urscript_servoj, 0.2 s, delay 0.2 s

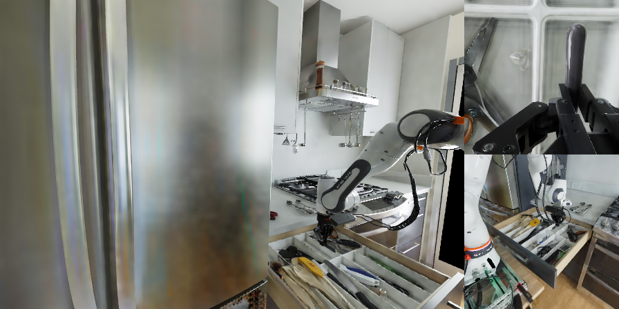R joints -19 29 16 -123 -15 151 2, 566 -25 -80, 0 0 -100, -8 100 0, 15. Camera -52 720 450, 93 -35 -9, -35 -94 2
servoj([-0.3274, 0.5066, 0.2726, -2.1421, -0.2603, 2.6420, 0.0422])
rq_move(210)

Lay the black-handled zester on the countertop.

servoj([-0.3804, 0.3135, 0.3282, -2.2464, -0.1734, 2.5617, -0.0205])
rq_move(255)
